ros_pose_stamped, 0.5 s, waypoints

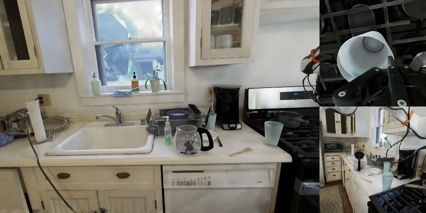R 365 -622 191, -6 -10 -99, 66 74 -11, 4. Camera 49 677 453, 85 -47 -23, -49 -87 -4
pose: {position: {x: 0.3654, y: -0.6224, z: 0.1909}, orientation: {x: -0.353, y: -0.934, z: 0.058, w: 0.009}}
gripper: {position: 0.0036}

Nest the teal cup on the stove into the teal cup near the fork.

pose: {position: {x: 0.3796, y: -0.5695, z: 0.3075}, orientation: {x: -0.353, y: -0.934, z: 0.054, w: 0.023}}
gripper: {position: 0.0003}
